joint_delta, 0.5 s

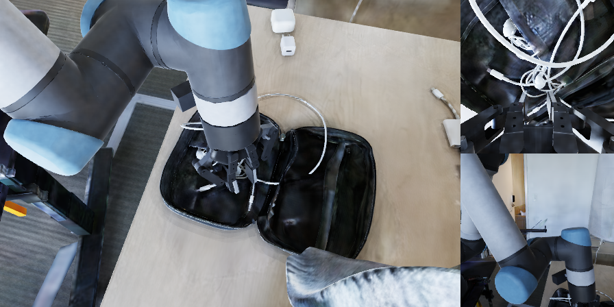R joints -207 -67 124 -160 -98 -146, 513 -155 39, 12 -23 -97, 88 47 0, 26. Camera 483 -372 554, 2 45 -89, 100 -6 0

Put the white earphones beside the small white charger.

R504497510494500504499
